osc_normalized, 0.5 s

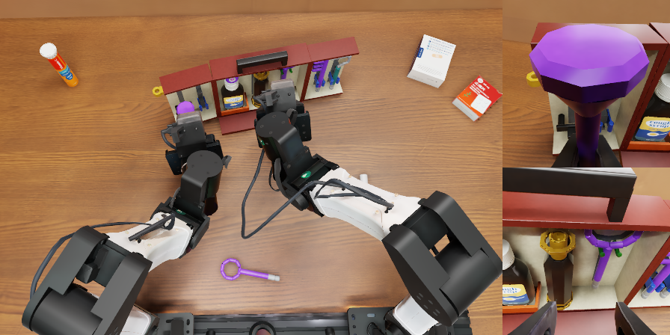R 429 -28 154, 92 3 -40, 9 -99 12, 41. L 388 146 143, 95 15 -29, 17 -98 5, 10. Camera 31 36 919, 32 -1 -95, -3 -100 0

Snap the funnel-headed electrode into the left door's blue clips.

[0.258, 0.054, 0.399, -0.074, 0.457, 0.116, 0.14, 0.271, -0.097, -0.192, 0.065, -0.027, 0.106, 1.00]
